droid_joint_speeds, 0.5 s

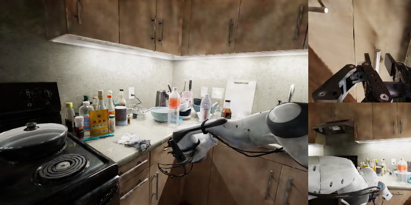R joints -34 90 44 -54 18 188 15, 878 -219 -73, 83 1 -55, 55 10 83, 30. Camera 262 419 396, 76 -63 -18, -63 -77 3

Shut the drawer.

[-0.44, -0.27, 0.20, -0.77, -0.01, 0.28, -0.11, 0.65]
